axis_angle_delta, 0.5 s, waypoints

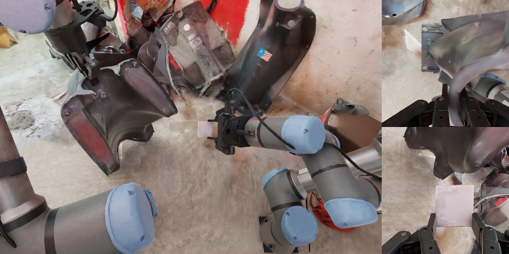R 241 -37 426, 49 52 -70, 81 1 58, 49. L 308 312 562, 3 -6 -100, -58 -81 3, 16. Camera -134 40 980, 57 -2 -82, 1 -100 3

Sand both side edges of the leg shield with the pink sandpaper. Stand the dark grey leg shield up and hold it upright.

right position: -3.2 1.0 0.1; rotation: -0.29 0.92 -0.28 7.4; gripper: 3.8
left position: -0.6 -1.0 -0.2; rotation: 0.04 -0.10 -0.99 16.6; gripper: 0.0
